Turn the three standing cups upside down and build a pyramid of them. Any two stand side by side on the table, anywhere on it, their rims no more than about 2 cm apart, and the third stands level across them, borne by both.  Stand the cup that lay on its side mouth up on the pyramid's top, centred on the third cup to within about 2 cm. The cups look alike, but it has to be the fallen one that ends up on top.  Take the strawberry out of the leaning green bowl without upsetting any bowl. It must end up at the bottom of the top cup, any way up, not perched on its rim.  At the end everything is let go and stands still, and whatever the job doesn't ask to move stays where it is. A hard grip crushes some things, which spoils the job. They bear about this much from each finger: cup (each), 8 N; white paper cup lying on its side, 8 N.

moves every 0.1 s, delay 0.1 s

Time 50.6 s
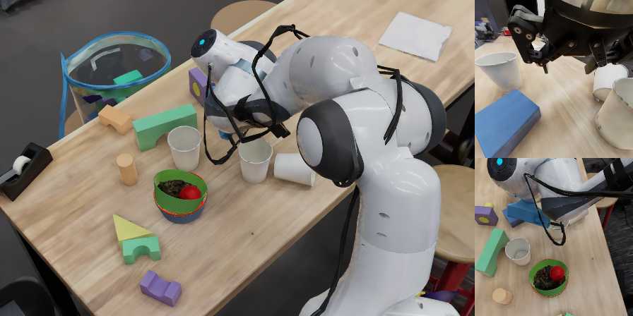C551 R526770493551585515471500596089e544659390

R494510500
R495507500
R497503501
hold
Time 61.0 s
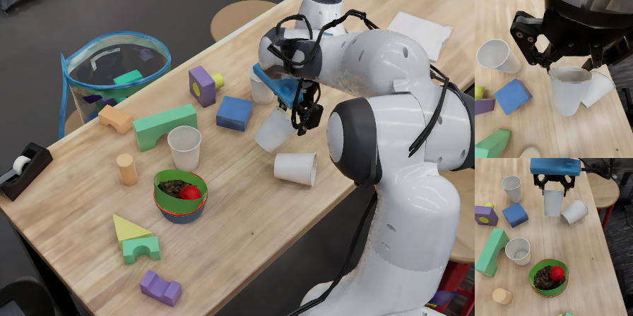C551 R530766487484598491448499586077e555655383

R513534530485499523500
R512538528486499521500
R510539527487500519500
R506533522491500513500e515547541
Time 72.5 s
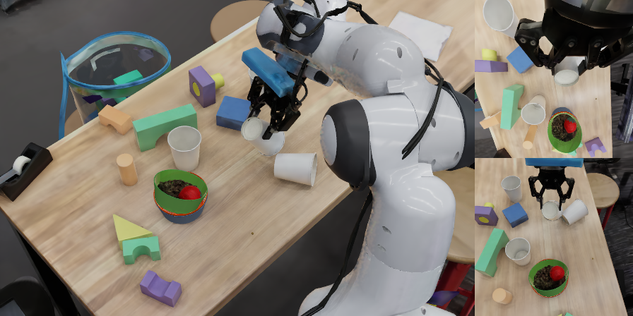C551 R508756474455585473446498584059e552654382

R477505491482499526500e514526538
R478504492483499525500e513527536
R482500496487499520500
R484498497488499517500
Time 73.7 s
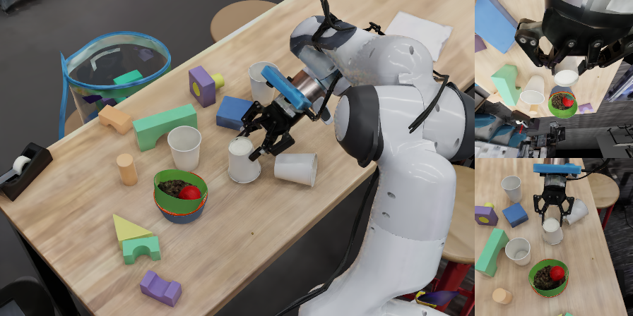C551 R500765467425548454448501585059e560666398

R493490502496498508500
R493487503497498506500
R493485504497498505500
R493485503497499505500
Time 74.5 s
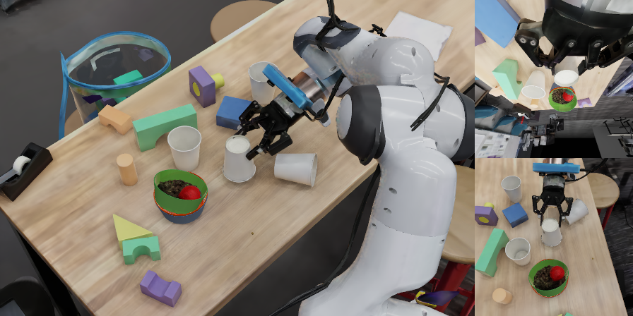C551 R498763467423541452447499585059e562669401

hold
hold
hold
hold
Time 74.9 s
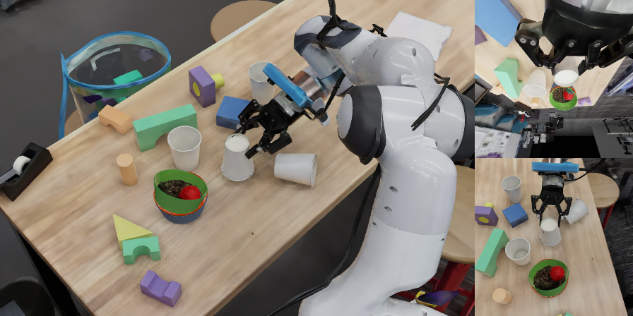C551 R498762467422539451447499585059e562670402

hold
hold
hold
R503506499502500500500
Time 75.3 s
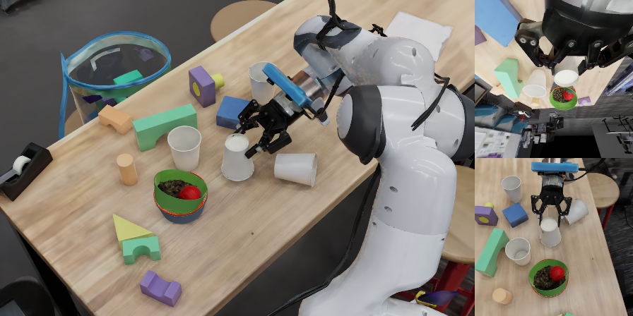C551 R498762468422539451447500585059e562670402

R505512499503500501500
R505515499503500501500
R504518499503500501500
R503517499504500501500
R502515499504500500500
R501512500504500500518
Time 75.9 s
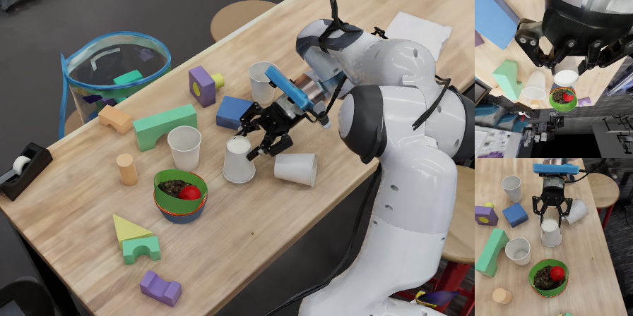C551 R499765467421538451447500585059e563671402

R501510500504500500518
R501509500504500500516
R501509500504500500506
R501508499503500500500
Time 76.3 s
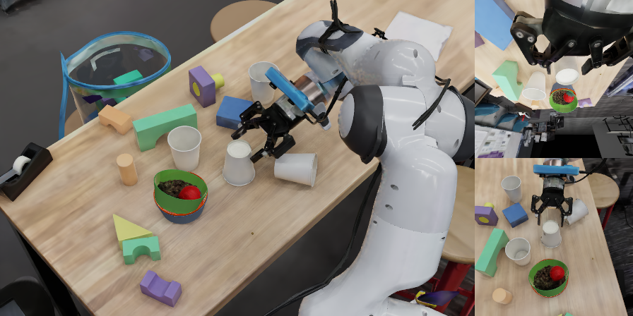C551 R499765468421538452447499585077e563672403

R501506498
R501504497
R501502498
hold
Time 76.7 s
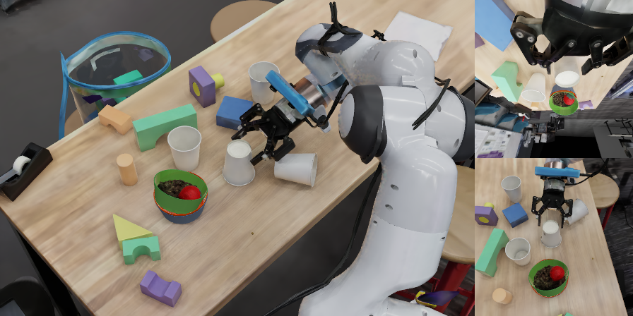C551 R499767467421539453447497585077e563672403

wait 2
R508490505
R515482509
R513475510503499495500
R508468509505499492500
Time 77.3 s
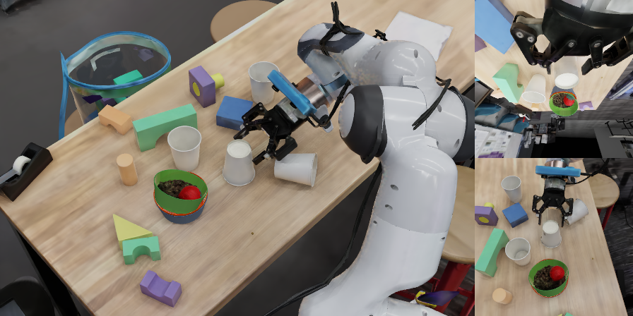C551 R500767469421540454448496585077e563671402

R500463506508498485500
R495462504510499479500
R490470504512500475500
R489479502513500473500
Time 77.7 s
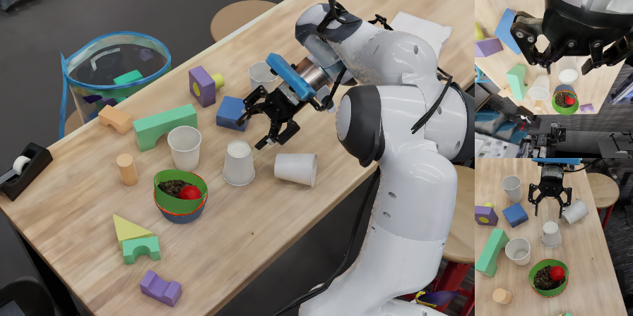C551 R501758473426553458447494585077e560665397

R490491500513501473500
R492499500513501473500
R493503500513502473500
R494504501513502474500
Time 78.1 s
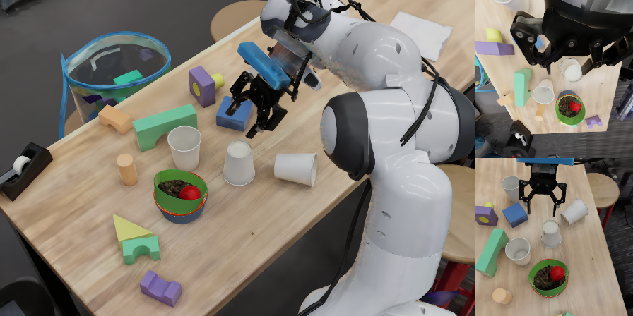C551 R497754475443575467445495584077e552657388

R494503502513502474500
R494502502514503474500
R493501503514503475500
R492501503514503475500
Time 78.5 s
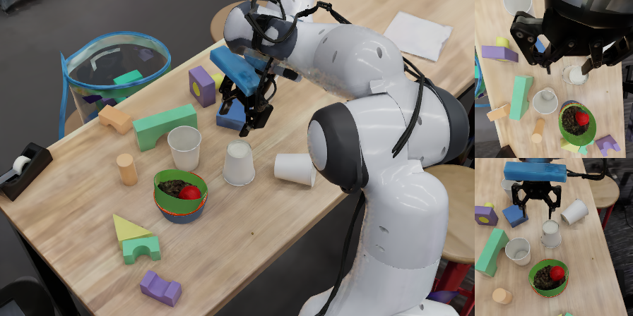C551 R494755477464591480445497583077e547654382

R492501503514503475500
R492501504515503475500
R492501505515502476500
R492500506515502476500
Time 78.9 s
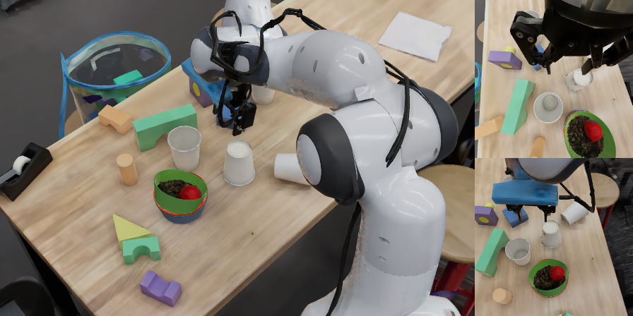C551 R491756479488599494445499583077e542652378

R491500507515503477500
R491500508516503477500
R490501509516503477500
R490502510516503477500
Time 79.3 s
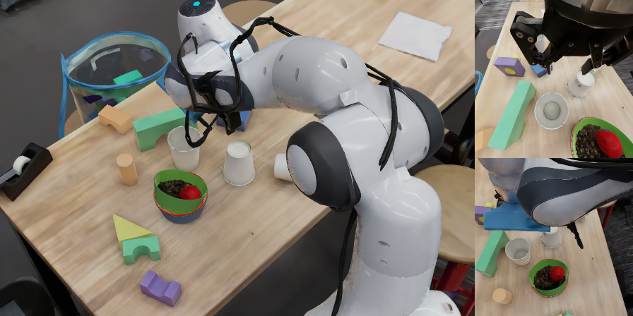C551 R489755481513599509444499583077e538652377

R490506511515503477500
R491508512514503477500
R493506513510503483500
R493506514509504485500
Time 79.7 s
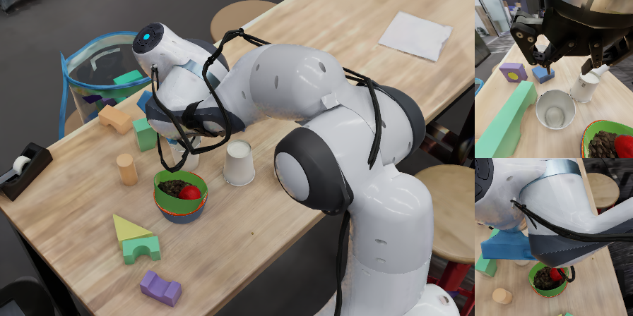C551 R486757481534591524444499583077e534654378

R495505516508504487500
R495505516509504487500
R493505514508503488500
R492505513508503488500
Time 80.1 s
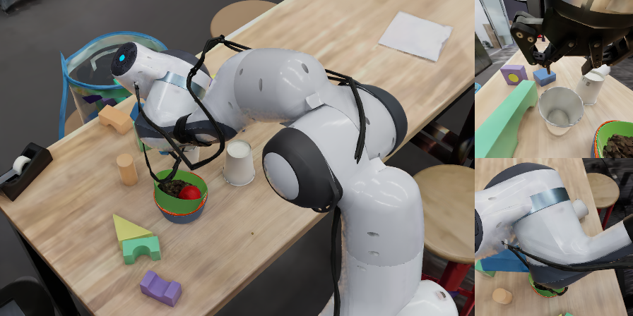C551 R485759483545584530445500583077e530656381

R492505512508503487500
R493504512507503490500
R494503511505503493500
R496500511504503496500
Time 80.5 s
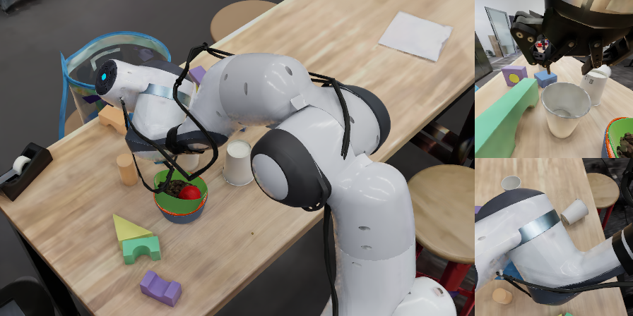C551 R484761484553577534445501583077e526659383

R498498510503503497500
R499497509503502497500
R498497508503502497500
R497500506502502498500
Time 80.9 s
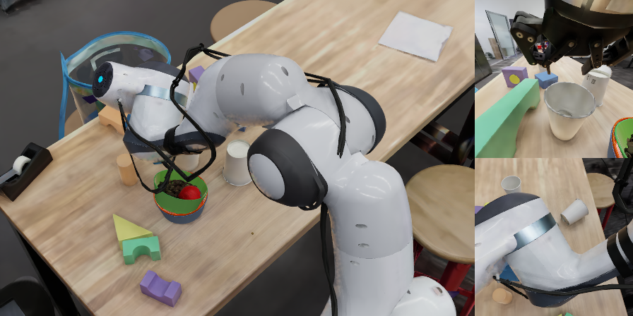C551 R484760485555575535446501584077e525660385

R497501504
R498502503
hold
hold
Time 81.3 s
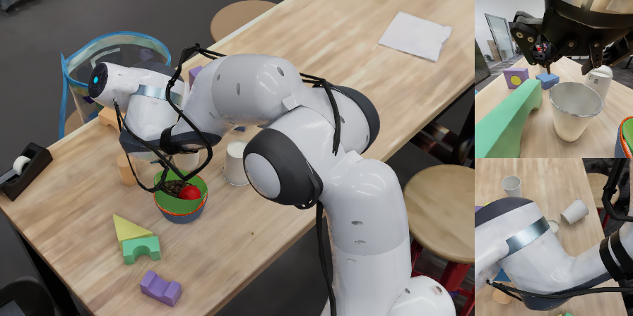C551 R483761486557574535447500585077e523662386

R501499499
R501498498
R501498498
R501498498
R501498498
R501498498
R501498498
R497505494
R493512489
R487514485
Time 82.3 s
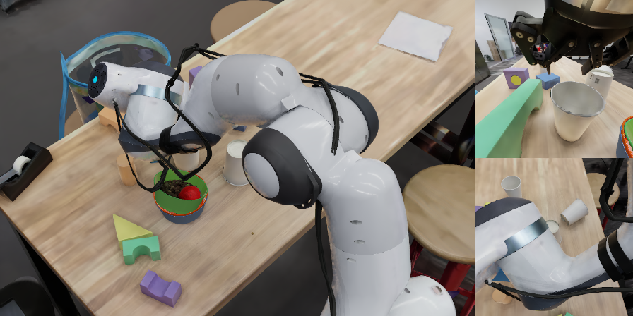C551 R482761486557574536447500585077e523662386

R483516483
R482513484
R483510486
R486508490
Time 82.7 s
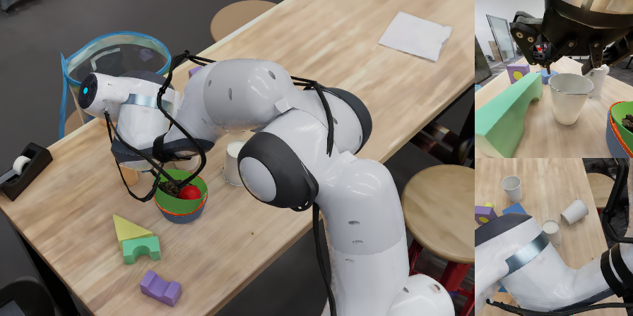C551 R478763482557574536446500584077e521663386

R489507493
R493510496
R495514498
R496516500
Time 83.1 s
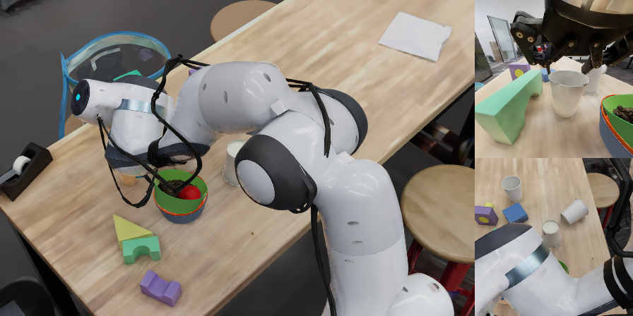C551 R475764480557573537446500584077e520663385

R497518500
R496515501
R496513501
R496512501
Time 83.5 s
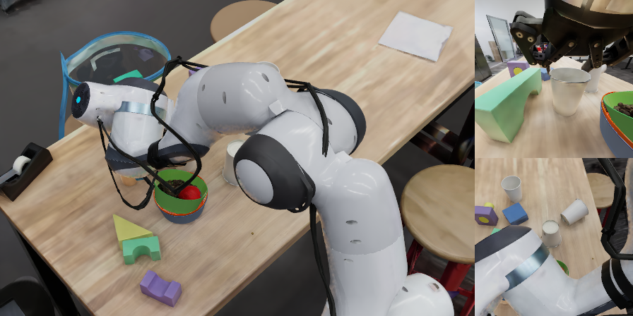C551 R475765479557573536447500585078e519664386

R496512501
R496512501
R496512501
R498492502
R499472503
R500472503
R501475501
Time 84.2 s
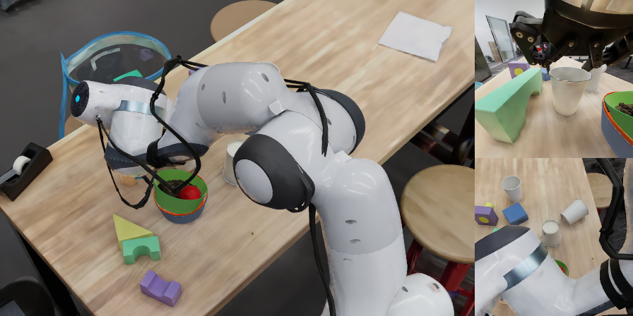C551 R475764480557573537447499585078e519664386

R503482498
R505487496497499500500
R505489496497499500500
R505490496
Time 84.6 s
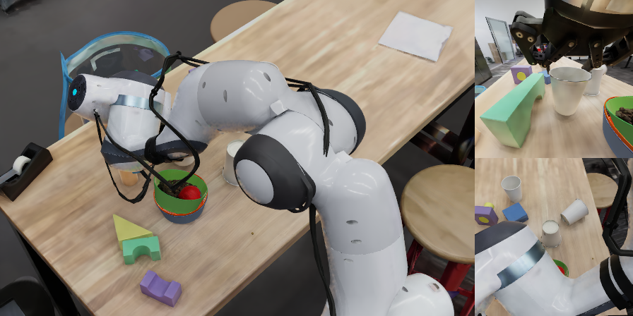C551 R474761481557573537447499585078e520663386

R503492496
R502496496
R502500497
R502503498
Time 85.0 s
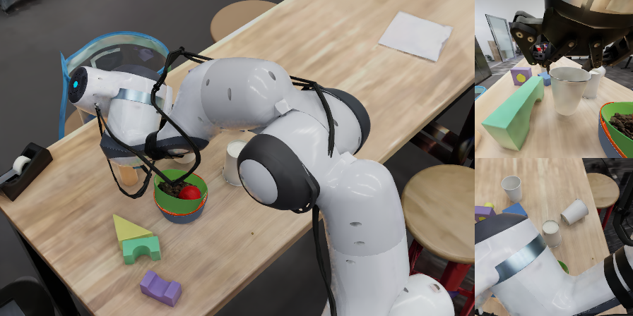C551 R475758481557574536447500585078e521662385

R502504498
R501502499
hold
hold
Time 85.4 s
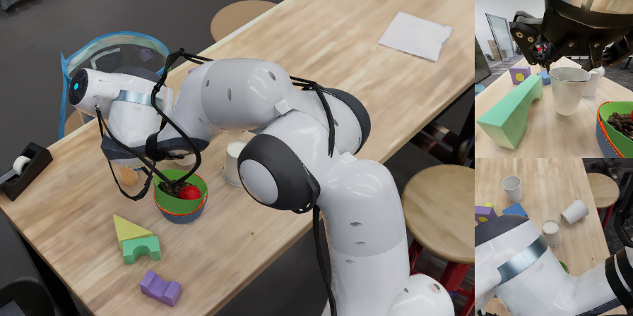C551 R475759480557574535447501585078e521662385

hold
R513490504498501506500
R526481508496502510500
R543469512493503517500
R554459515491503521500
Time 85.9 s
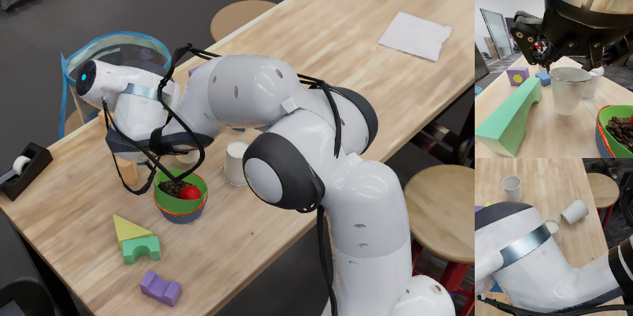C551 R479757481554578532449500586078e524660383

R561455515491502523500
R562455513491502523500
R556471510492502521500
R549488509493502519500
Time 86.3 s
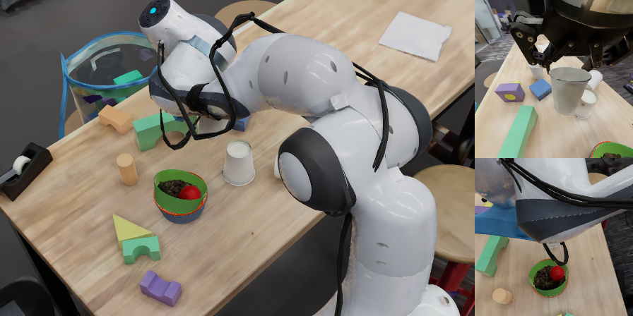C551 R498743486535591520454498589078e536652375

R541501509493501517500
R537513510493501516500
R536518512494501516500
R537521513494501517500
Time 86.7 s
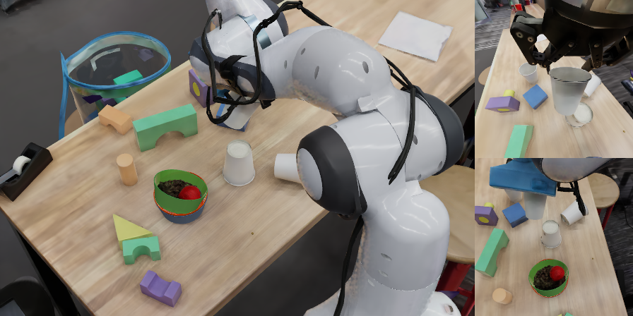C551 R512742488518598512457497590078e542649371

R526515510496501512500
R525518511496501511500
R524522512496501512500
R527528515495501514500
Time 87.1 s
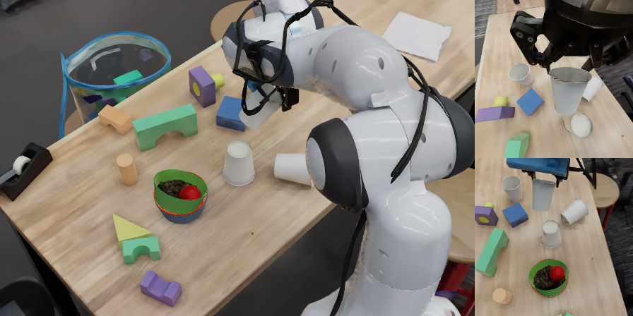C551 R523746489505600506460497592078e546649372

R524526515496501511500
R527528517496501511500
R527529518495501512500
R529531519495502513500
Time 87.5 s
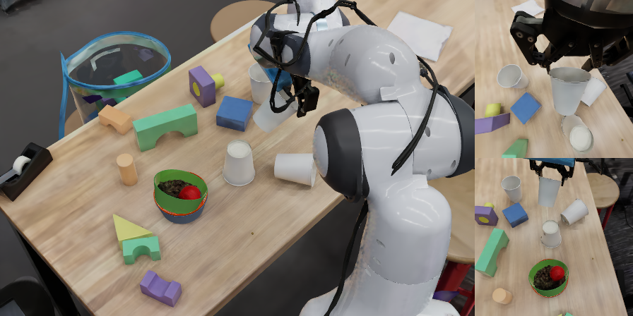C551 R531753490493600501462497593078e549651376

R525525520496501511500
R526526522495501511500
R526527523495501512500
R530529522493501514500
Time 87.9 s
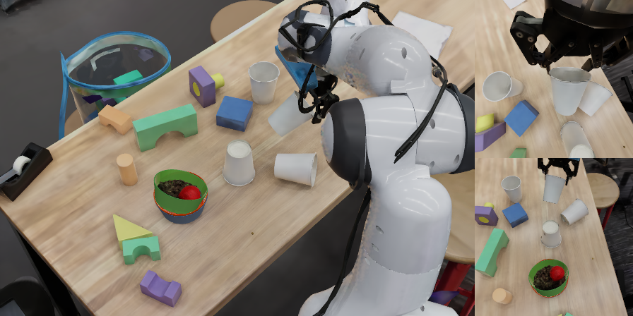C551 R541760492481598497465496594078e553653381

R525524519494501511500
R527525520493501512500
R527526520493501513500
R531529520492501514500
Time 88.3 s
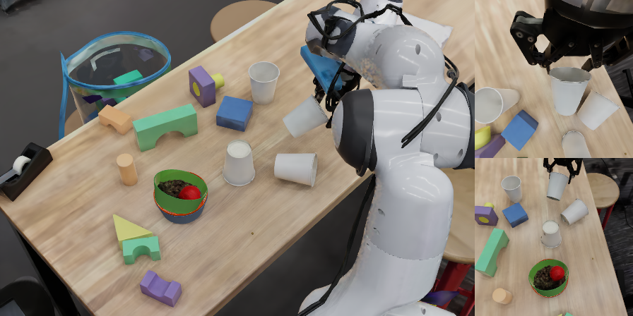C551 R550767494470595493468497595078e558658388

R527525519493501512500
R529527520493501512500
R529529520493501513500e523545540
R523524519494500511500
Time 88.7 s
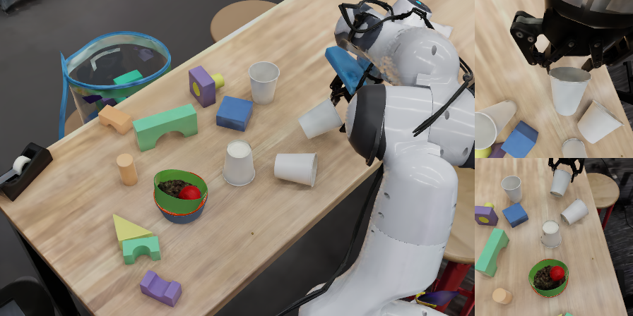C551 R559774496458590489471498596078e565665396

R516524518496499508500
R507522516497499504500
R501517513498499502500
R498512510
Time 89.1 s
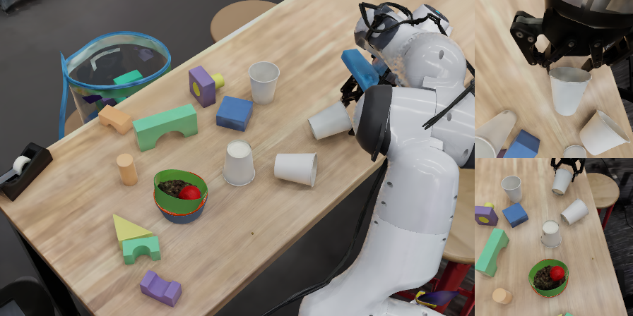C551 R564779499451586487472499596078e569672401

R498507508498499501512
R498505507498498501512
R499505506498499501509
R499506506
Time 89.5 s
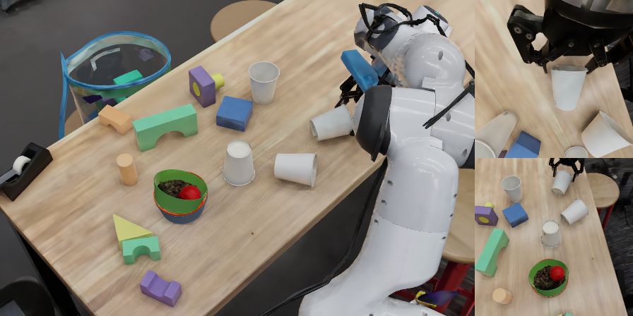C551 R564780500451586487472499596090e569673403

R500507506
R501505505
R501503503
R501500502
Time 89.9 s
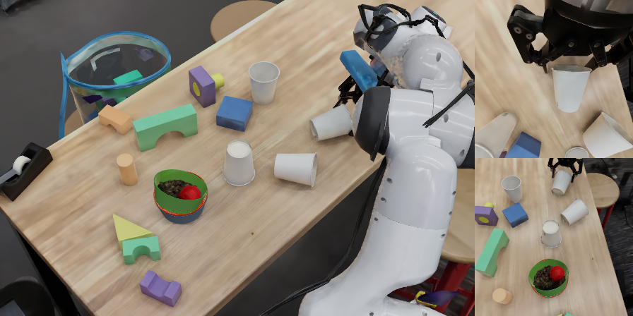C551 R563782501450585485471500596089e570676405

R501498500
R501497499
R496492497502500492500
R491487495505500484500
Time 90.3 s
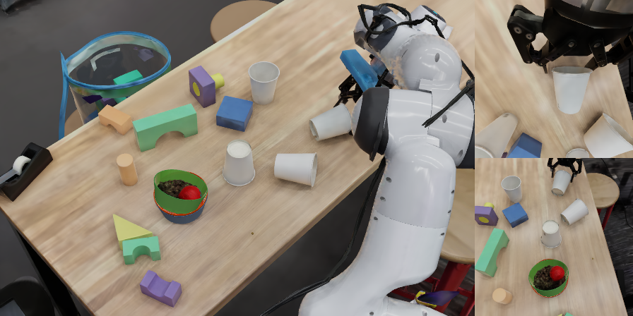C551 R564782502450586485471500596089e569676405

R487481493507500477500
R485477487508500473500
R485480482509501472500
R488485479510501472500
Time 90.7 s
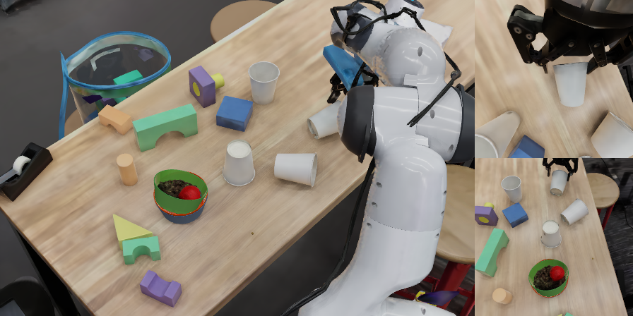C551 R559778504467594489470500595089e562671402

R491491477510501472500
R492494476510501472500
R491494478510500473500
R490494479511500474500
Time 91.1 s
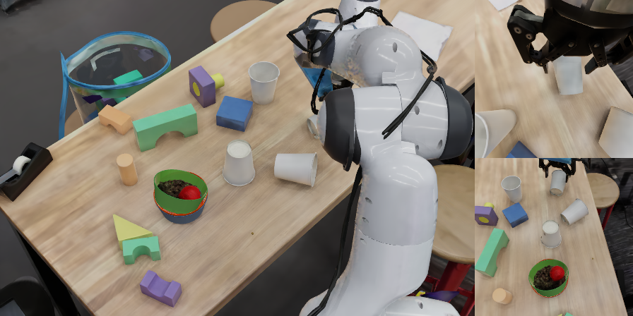C551 R555775502494600497471502596089e553662394

R489494481511500474500
R488495482511499475500
R491496484509499483500
R491497486508498485500
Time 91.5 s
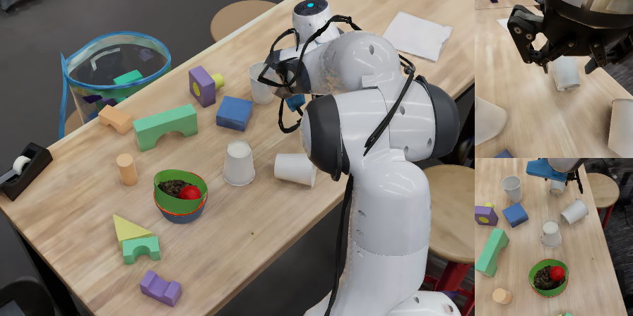C551 R552774500521598504472502596089e546659390

R494497488508498485500
R494497489508498485500
R490498488508497486500
R488498487507497486500
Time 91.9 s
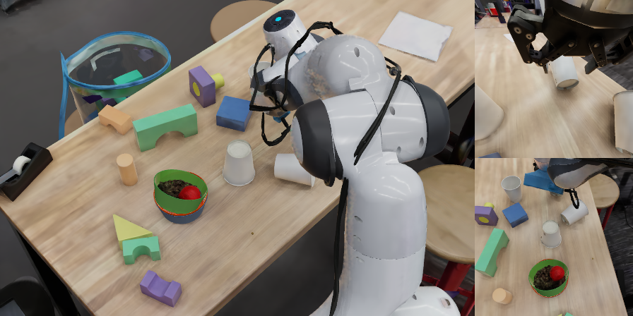C551 R550773499537593509473502596089e542658388

R489498487506497486500
R491498487505498488500
R494498489504498492500
R497499490502497496500
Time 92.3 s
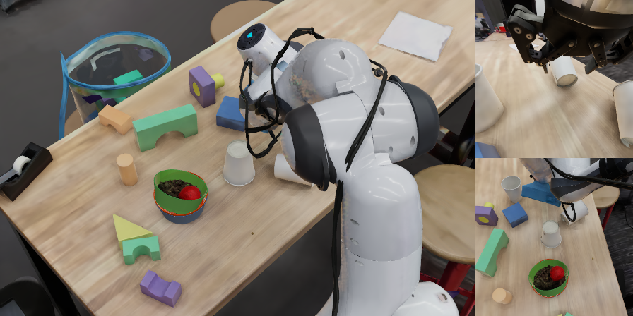C551 R547773498548586514473500596089e539658387

R500500491501497498500
R500500491501497499500
R499500491501497499500
R498500491501497499500
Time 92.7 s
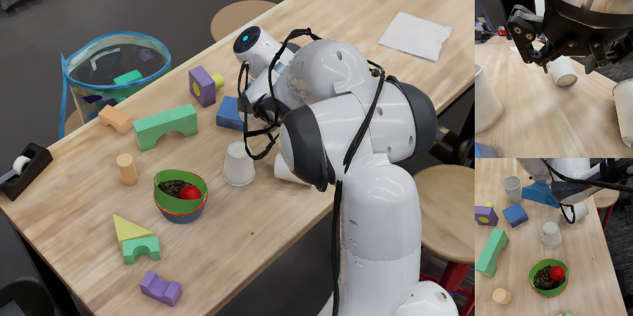C551 R548773498550585514473500596089e538658387

R496500492
R496499494
R496499497
R497499499
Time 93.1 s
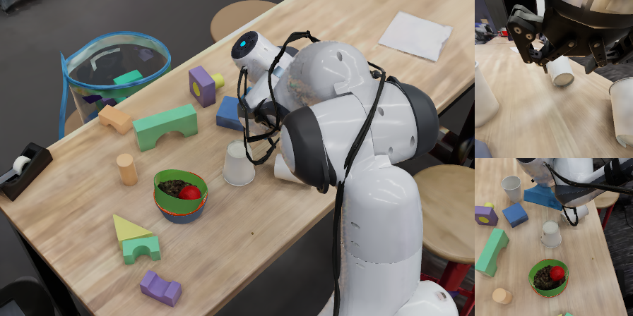C551 R547773495551584515471500596089e539657386

hold
R500501502
R501502502
R501502502
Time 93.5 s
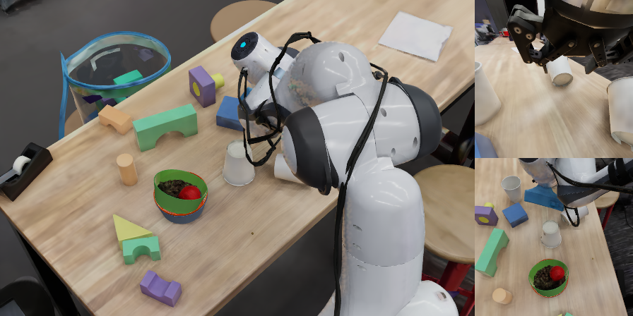C551 R547772495550585516470499595089e539656385

R501502502
R501501502
R501501502
R500501502
R500501502
